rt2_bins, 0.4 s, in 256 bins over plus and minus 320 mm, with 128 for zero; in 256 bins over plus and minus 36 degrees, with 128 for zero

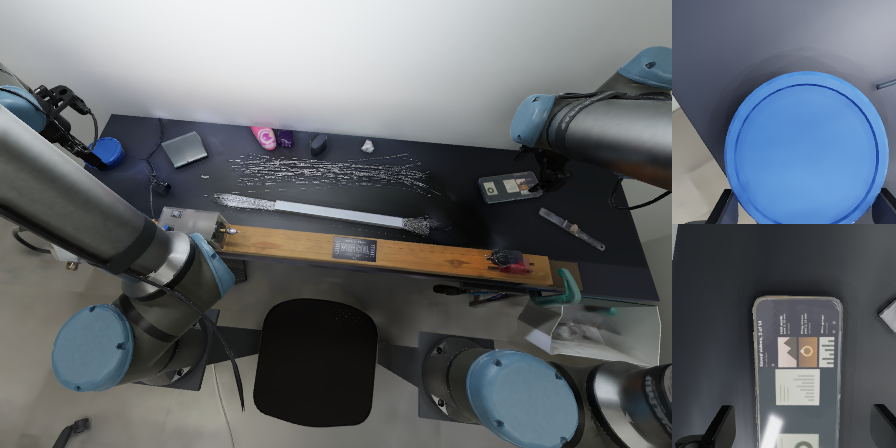R 479 -481 65, 0 0 -100, -97 -26 0, 87. L 427 662 24, 0 0 -100, -48 -88 0, 86. Camera 49 -38 671, 38 3 -93, 10 -99 1

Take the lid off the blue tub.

0 128 128 128 128 128 128 0 128 128 133 128 128 128 52
